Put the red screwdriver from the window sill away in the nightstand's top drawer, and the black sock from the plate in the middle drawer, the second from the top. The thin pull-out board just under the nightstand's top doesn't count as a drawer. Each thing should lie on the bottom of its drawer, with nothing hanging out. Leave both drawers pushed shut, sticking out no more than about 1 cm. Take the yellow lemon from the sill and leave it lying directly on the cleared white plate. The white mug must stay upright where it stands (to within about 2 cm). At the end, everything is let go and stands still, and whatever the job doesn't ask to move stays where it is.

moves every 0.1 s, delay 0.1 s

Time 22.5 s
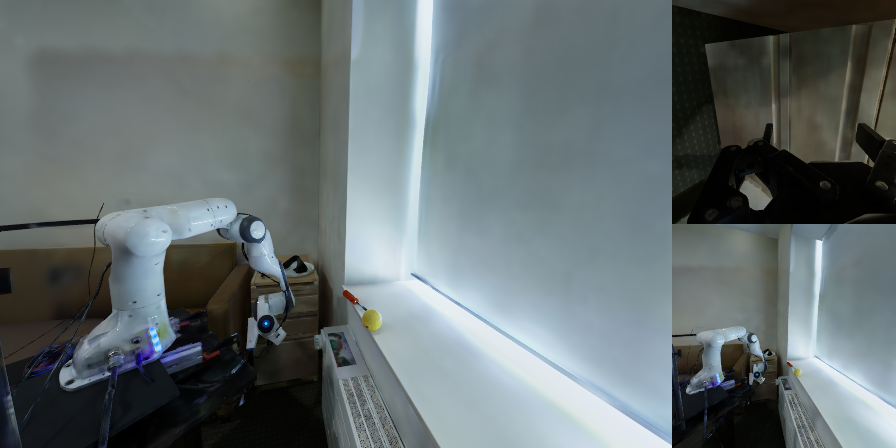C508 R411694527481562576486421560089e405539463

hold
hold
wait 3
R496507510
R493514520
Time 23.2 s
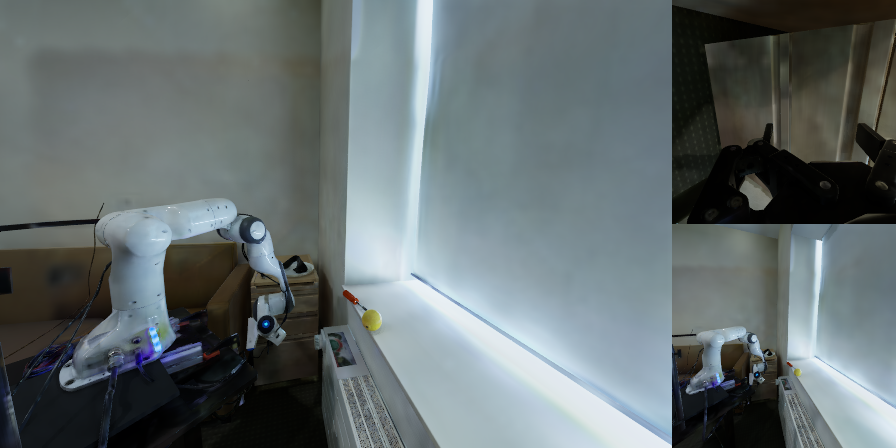C508 R411694527481562577486421560089e405540463

R491520527500499499500
R489525530499498500500
R490523526
R493519521
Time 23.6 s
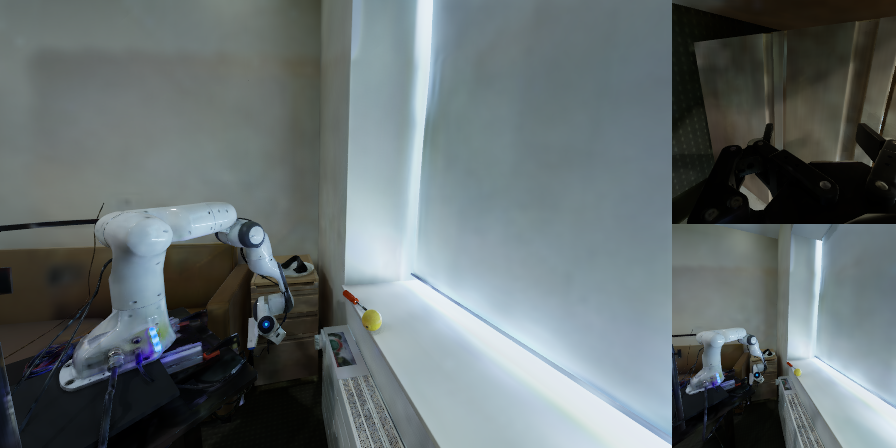C508 R409697534481560578486420558089e403544463

R496514517
R498511515
R498509514
R497509514
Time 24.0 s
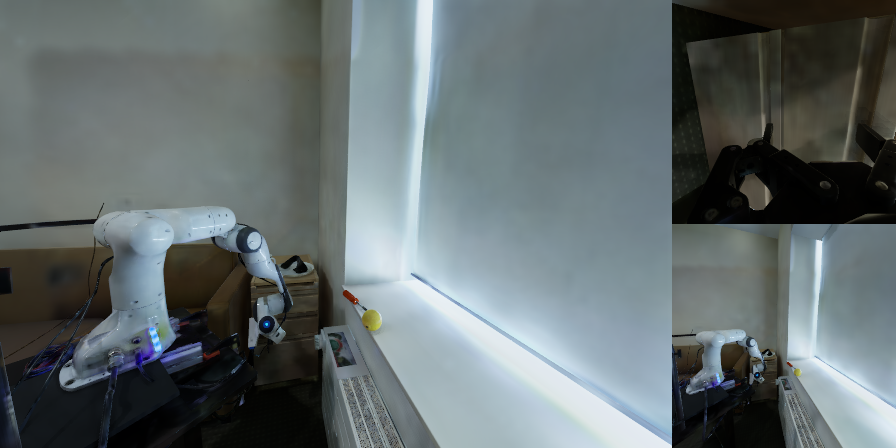C508 R407700540481560578485420558089e400549464

R496509512
R496510511
R496510509
R497509507
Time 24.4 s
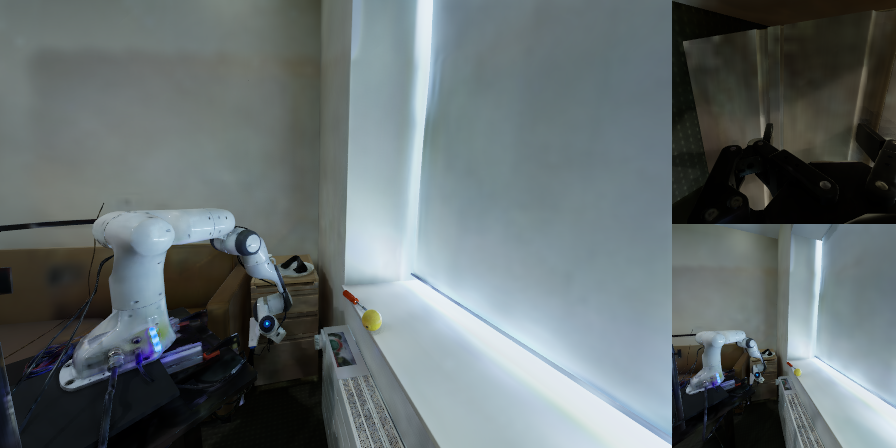C508 R407702542481561577486420559089e398552464

R497507505
R498506503
R498505502
R498504501
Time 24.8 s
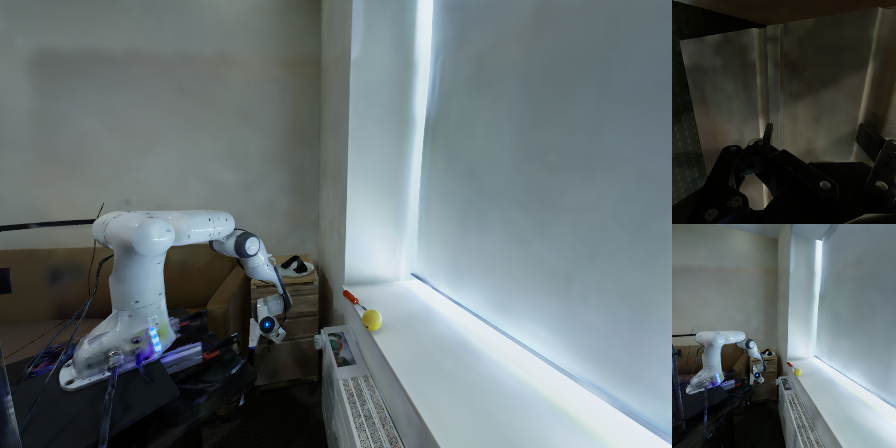C508 R407703543481560578486420558089e397554464

R498504501
R498504501
R498504501
R498504501
R498504501
R498504501
R498504501
R498504501
R498504501
R499508496
R500513492
R502515486
R503517481
R505517476
R506517470
R509517458497499499500
R512517447497498499500
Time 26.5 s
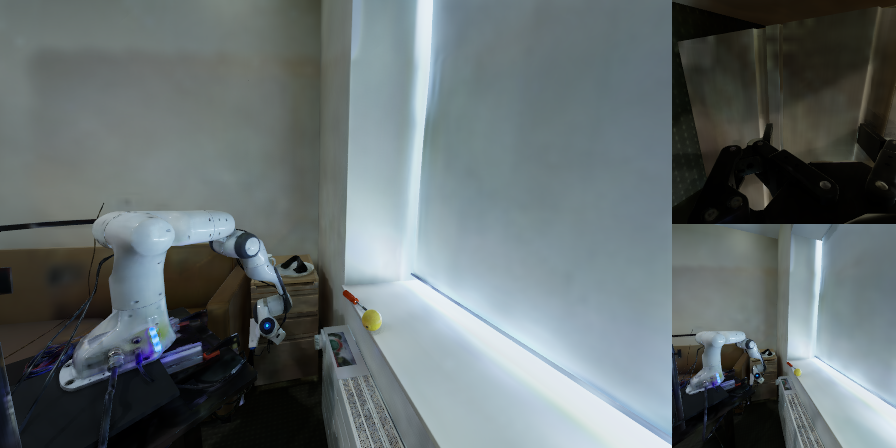C508 R407703543481559578487419557089e398554463

R517517428496498498500
R521517412495498498500
R524517398493499498500
R527517390492499498500
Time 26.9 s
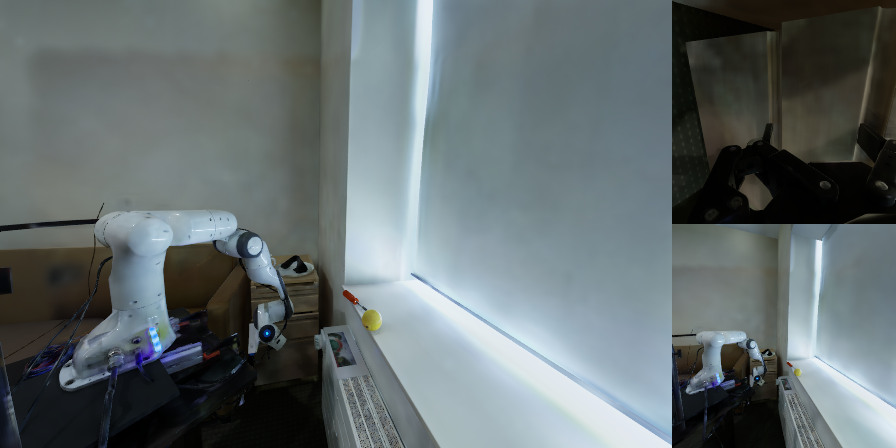C508 R409703534480556580487417554089e403553461

R528516386492500498500
R529516385491500497500
R528516389491500497500
R527516394491500497500
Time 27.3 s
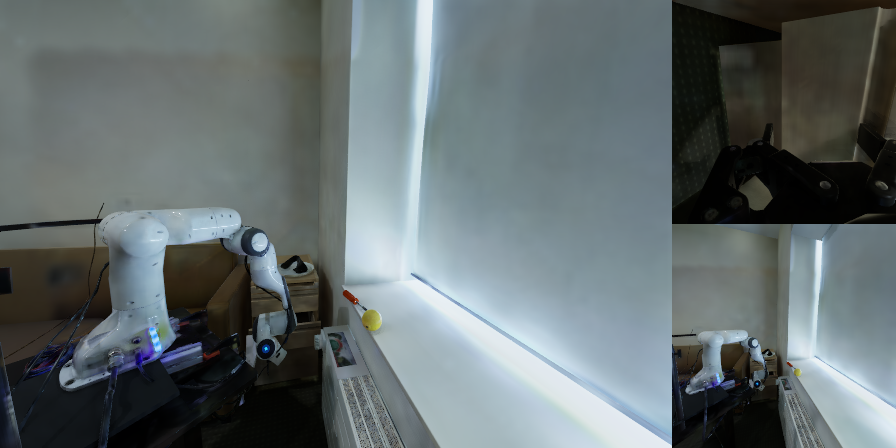C508 R414704511479555581487417554089e411550457

R524516408492500497500
R521516422492500497500
R514509451492500497500
R508502476492500497500
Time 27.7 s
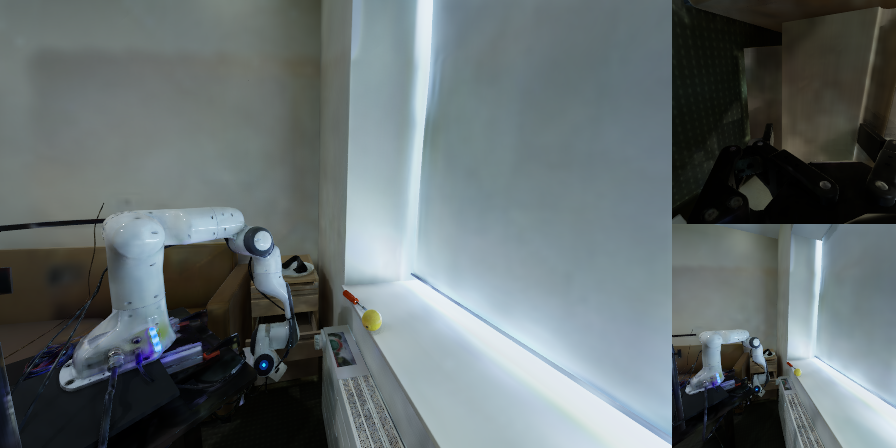C508 R419704492479556580487417554089e417549452

R505502487493500498500e502490501
R505503490493500498500e501491501
R505503490494500498500
R505503490494500498500
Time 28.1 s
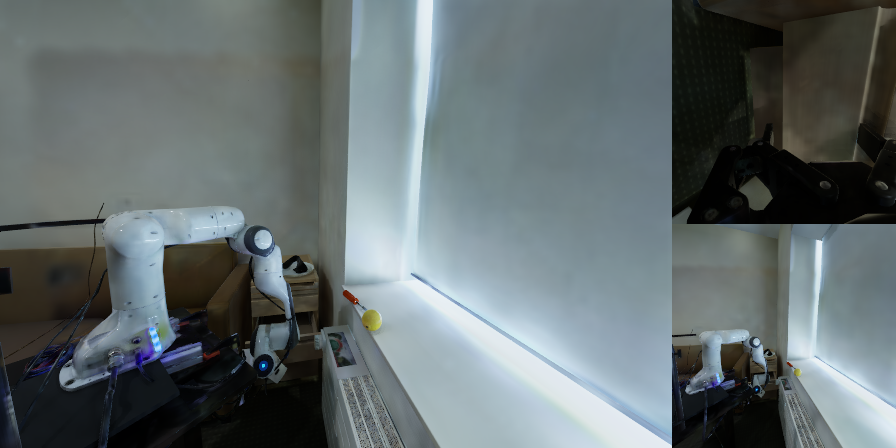C508 R419704490479558579486418556089e418548451

R504503490495500498500
R504503490495500498500
R504503491495500498500
R504503491495500498500
R504503491495500498500
R504503491495500498500
R504503491495500498500
R504503491495500498500
R504503491495500498500
R507493481495500498500
R509483472495500498500
R510458467496500498500
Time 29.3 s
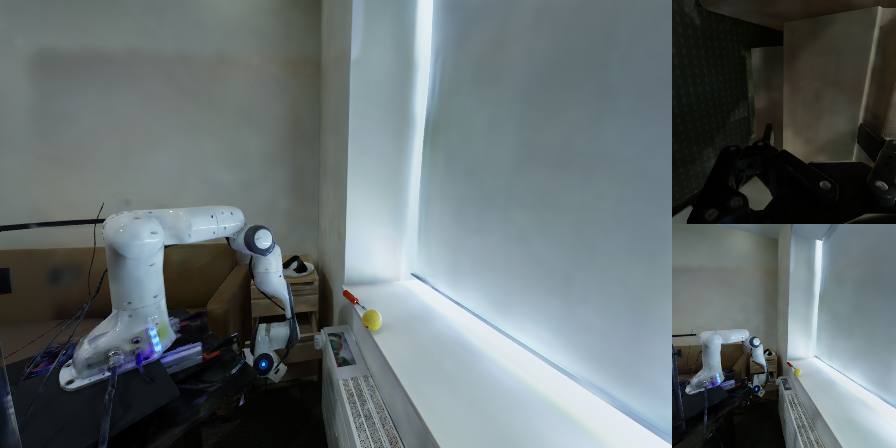C508 R420704489479559578486419557089e418546451

R509434466497500499500
R504410479
R498392493
R490395512
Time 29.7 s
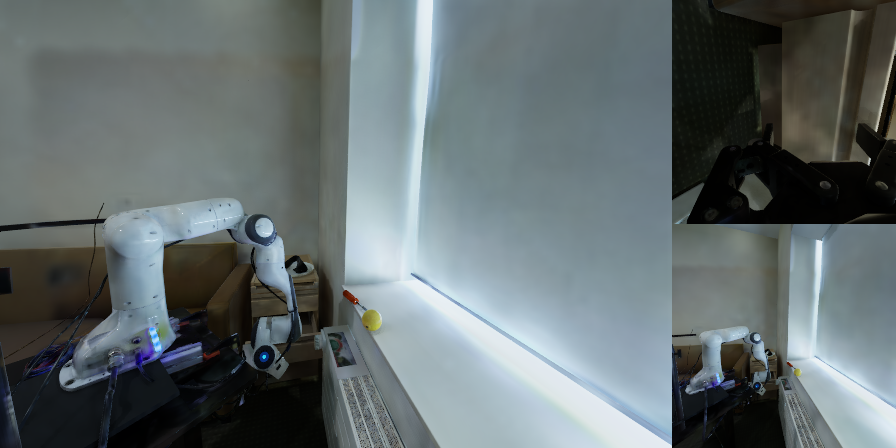C508 R424693482481562576485422560089e420535451

R482405525
R475429537
R469451545498499502500
R469471551
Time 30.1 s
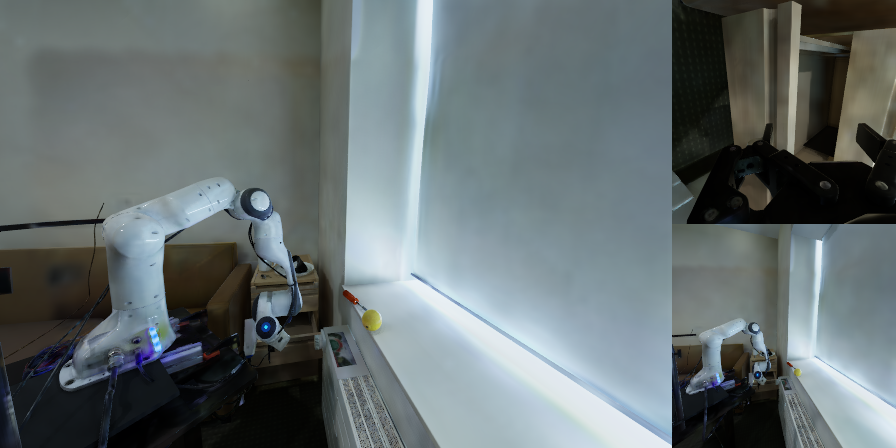C508 R424672490481560578484420558089e418515452

R472484552
R476492552
R482496554
R485498556
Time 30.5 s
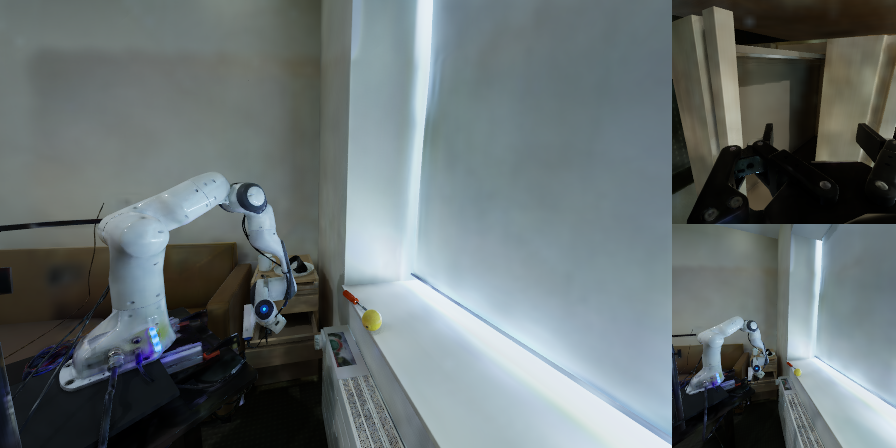C508 R415665510480561577484420558089e409509457

R486500557
R487502555
R487505552
R490507540
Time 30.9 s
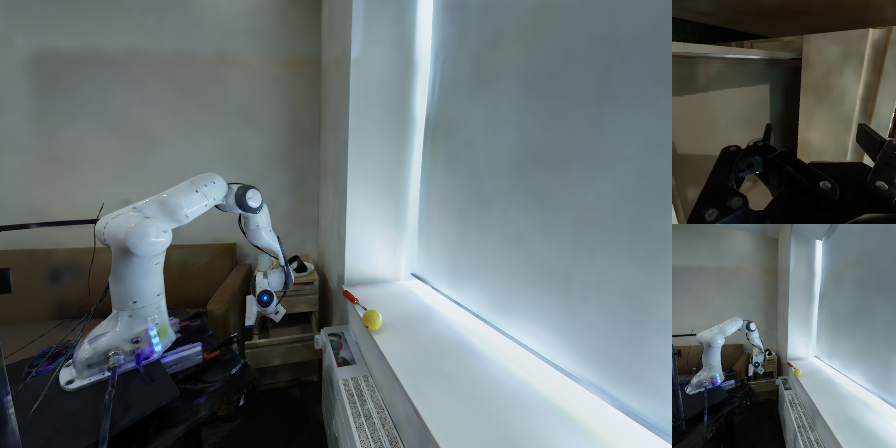C508 R411663526480560577484420558089e404510460

R493509529
R497510519
R499509514
R499509513
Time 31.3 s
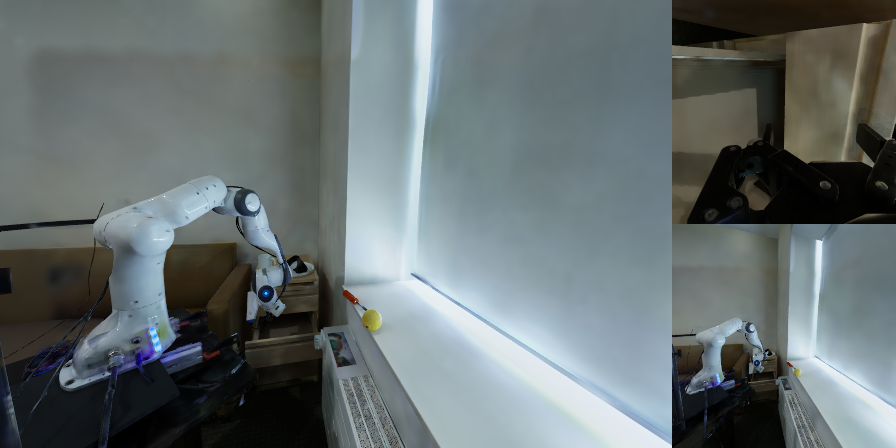C508 R407665538480561577484420559089e400513464

R499508513
R497508512
R497508511
R497508508
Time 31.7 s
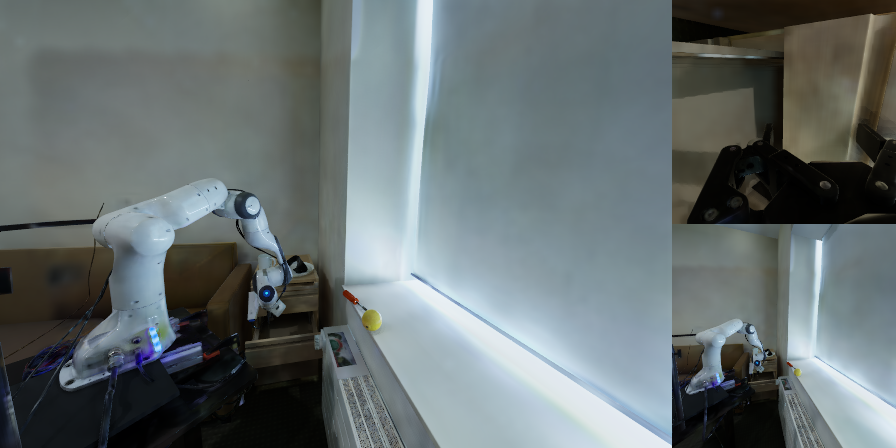C508 R407667542480561577485421559089e399516465

R498507506
R499505504
R500504502
R500504502
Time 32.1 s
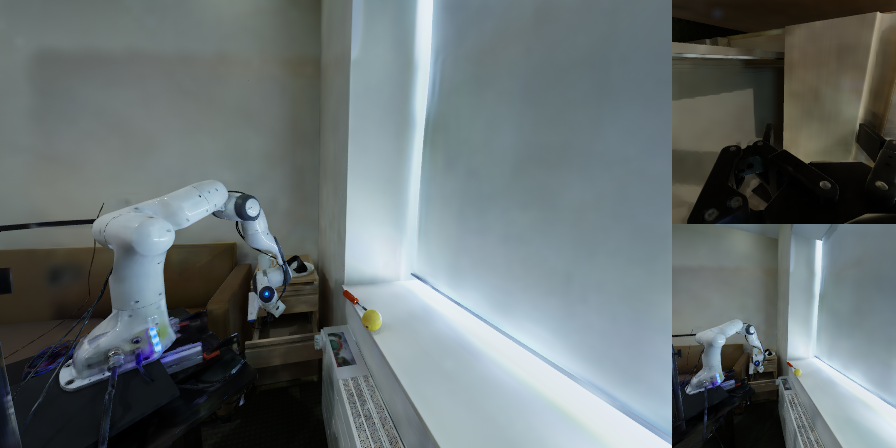C508 R406668543480561577485421559089e399518465

R500504502
R500504502
R500504502
R500504502
R500504502
R500504502
R500504502
R500504502
R500504502
R500504502
R501508497
R502513493
R503515488
R505517483
R506517478
R507517472
R510517462
R512517453497500499500
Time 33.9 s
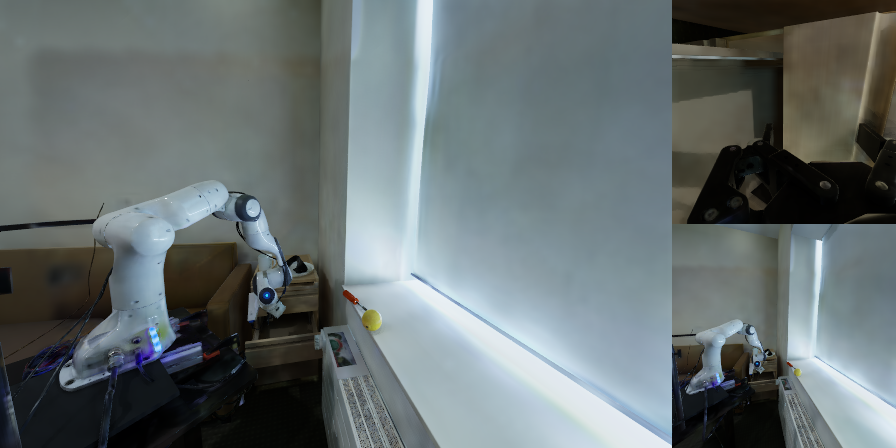C508 R406668543479559578486419558089e399518465

R517517437496500498500
R520517423495500498500
R524517408495500498500
R526517398494500498500
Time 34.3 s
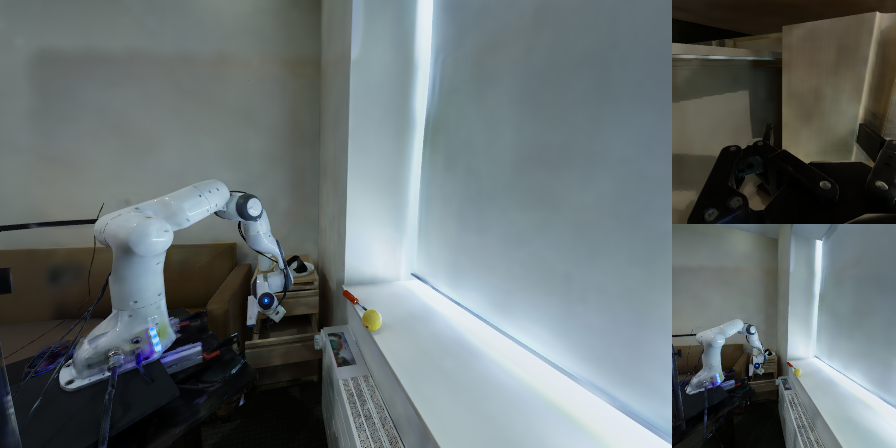C508 R408668537479557579486418556089e402517464

R528517393494500498500
R529517391493501498500
R528516396493501498500
R527516402492501497500
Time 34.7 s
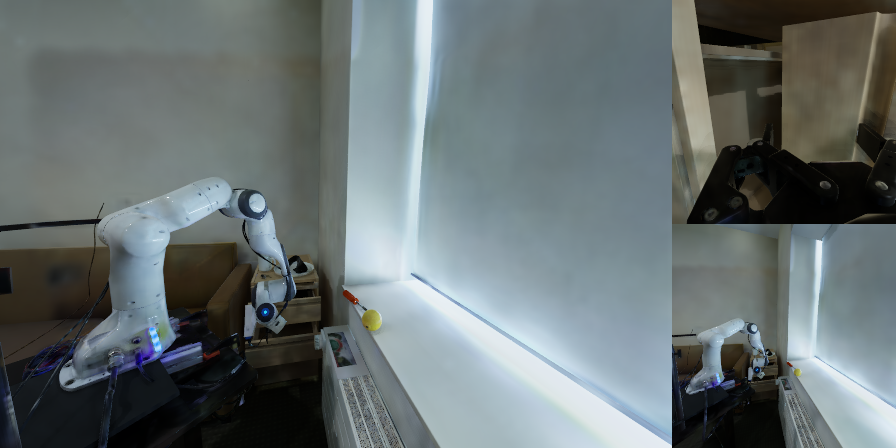C508 R413668514478556580486417554089e409514458

R524516416493502497500
R521516429493502498500
R514509456493502498500
R509503479493501498500
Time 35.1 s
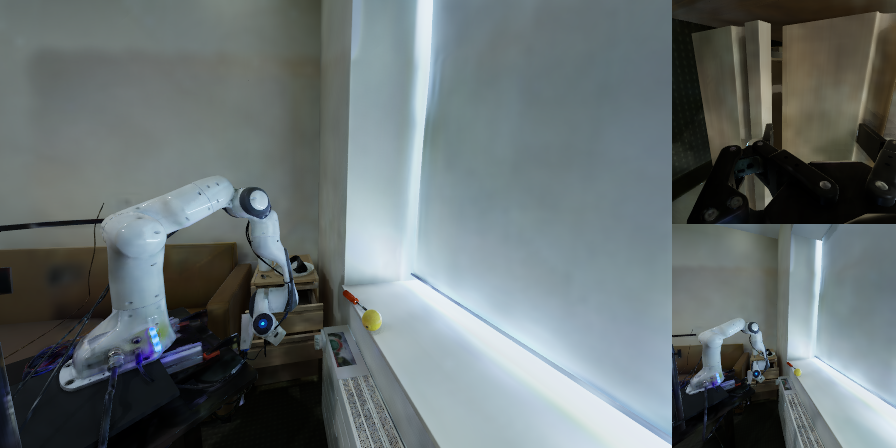C508 R417668497478557580486418555089e415513454

R507503488493501498500
R506503490494501498500
R506503490494501498500
R506503490495501498500
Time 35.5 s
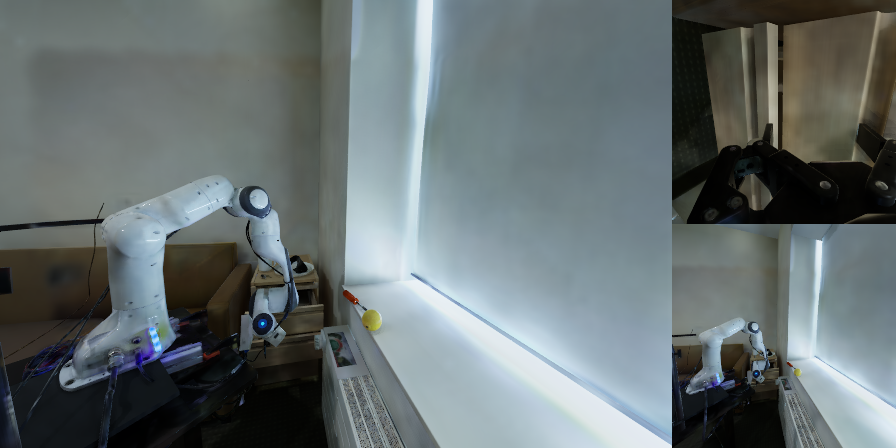C508 R418668495479558579485418556089e415513453

R506503490495501499500
R506503490495501499500
R506503490495501499500
R506503490495501499500
R506503490495501499500
R506503490495501499500
R506503490495501499500
R506503490495501499500
R506503490495501499500
R508493481495501499500
R511483472495501499500
R522463467493495495500
R529443467492488492500
